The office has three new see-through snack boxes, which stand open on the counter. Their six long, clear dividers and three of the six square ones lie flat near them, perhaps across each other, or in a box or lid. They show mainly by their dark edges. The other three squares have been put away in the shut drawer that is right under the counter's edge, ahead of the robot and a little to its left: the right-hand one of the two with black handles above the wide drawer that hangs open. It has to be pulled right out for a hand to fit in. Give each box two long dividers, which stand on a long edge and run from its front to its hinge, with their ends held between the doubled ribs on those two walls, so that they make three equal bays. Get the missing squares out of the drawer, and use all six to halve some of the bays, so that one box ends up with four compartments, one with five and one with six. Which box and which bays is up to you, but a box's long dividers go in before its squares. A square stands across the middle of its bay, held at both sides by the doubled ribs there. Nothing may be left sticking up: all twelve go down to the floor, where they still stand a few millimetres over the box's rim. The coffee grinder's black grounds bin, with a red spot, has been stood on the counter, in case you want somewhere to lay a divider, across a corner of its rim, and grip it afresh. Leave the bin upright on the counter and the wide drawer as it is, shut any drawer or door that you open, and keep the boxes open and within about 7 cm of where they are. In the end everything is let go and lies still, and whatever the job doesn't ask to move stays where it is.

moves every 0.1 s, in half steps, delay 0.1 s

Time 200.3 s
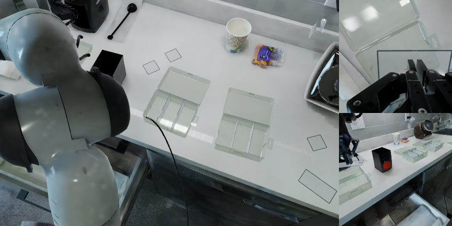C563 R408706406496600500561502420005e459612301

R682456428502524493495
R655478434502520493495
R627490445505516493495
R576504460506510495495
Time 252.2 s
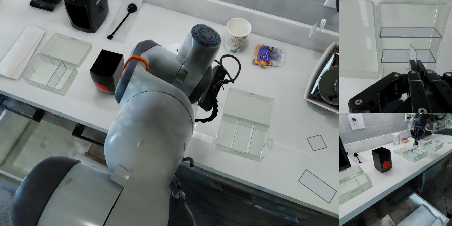C563 R502718366480598508458499409001e482598261

R504510499
R501506502
R501504502
hold
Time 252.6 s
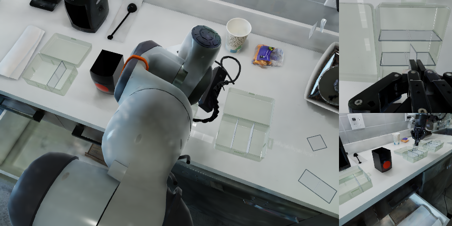C563 R502719366481598507459498409001e481598262

hold
hold
hold
hold
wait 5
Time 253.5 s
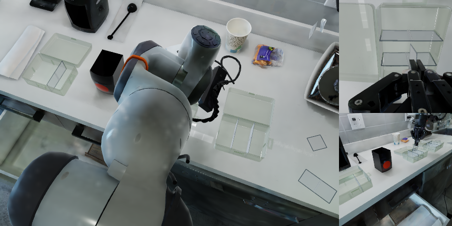C563 R503719366481598507459499409001e481598262

hold
R500504497
R503504497
R503504497499500498499
R506502498
